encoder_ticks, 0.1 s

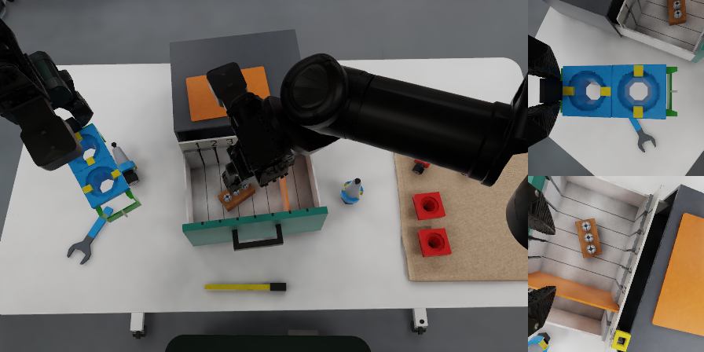R joints -92 -17 99 -81 -151 46 -66, 465 12 159, 19 2 -98, 42 -91 6, 61. L joints -115 59 -113 -95 -6 -22 -78, 507 311 273, 17 11 -98, -53 85 0, 26. Camera 174 -3 850, 39 1 -92, 0 -100 -1
996,1859,3173,1132,327,2573,1295,61,734,2718,763,968,1981,1798,1155,26

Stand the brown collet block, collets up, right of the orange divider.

1003,1900,3180,1144,376,2592,1324,74,734,2718,763,968,1981,1798,1155,0
